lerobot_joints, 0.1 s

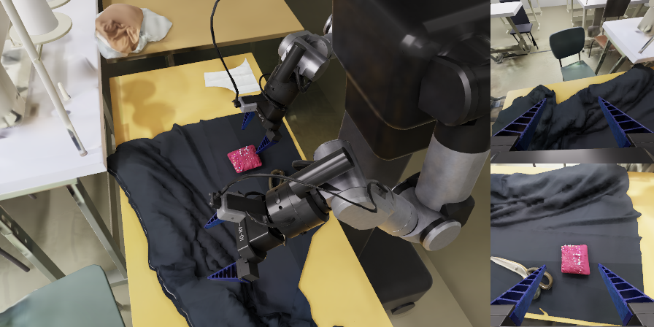R joints 15 -26 31 -145 5 82 -62, 248 -166 113, 54 7 -84, 13 -99 0, 103. L joints -8 10 8 -138 15 83 92, 441 229 268, 82 -11 -56, -14 -99 -1, 103. Camera 463 556 904, -17 -62 -77, -96 27 0
{"right_j1.pos": 15.1, "right_j2.pos": -26.5, "right_j3.pos": 31.4, "right_j4.pos": -144.5, "right_j5.pos": 5.3, "right_j6.pos": 82.3, "right_j7.pos": -61.7, "right_grip.pos": 100, "left_j1.pos": -7.8, "left_j2.pos": 9.6, "left_j3.pos": 8.3, "left_j4.pos": -138.3, "left_j5.pos": 15.1, "left_j6.pos": 82.9, "left_j7.pos": 92.3, "left_grip.pos": 100}

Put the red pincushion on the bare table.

{"right_j1.pos": 15.7, "right_j2.pos": -26.1, "right_j3.pos": 32.6, "right_j4.pos": -144.0, "right_j5.pos": 6.5, "right_j6.pos": 81.9, "right_j7.pos": -61.4, "right_grip.pos": 100, "left_j1.pos": -7.8, "left_j2.pos": 9.6, "left_j3.pos": 8.3, "left_j4.pos": -138.3, "left_j5.pos": 15.1, "left_j6.pos": 82.9, "left_j7.pos": 92.3, "left_grip.pos": 100}
